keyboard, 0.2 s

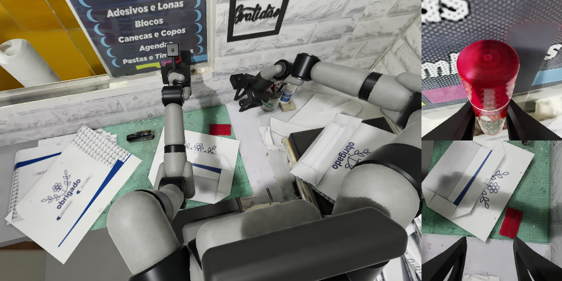R 101 648 452, -55 82 -17, -31 0 95, 47. L -125 657 634, -2 42 91, 100 0 3, 29. Camera 953, 0 90 43, 100 0 0

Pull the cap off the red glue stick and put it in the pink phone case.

R> r1 s1 L> r1 x14
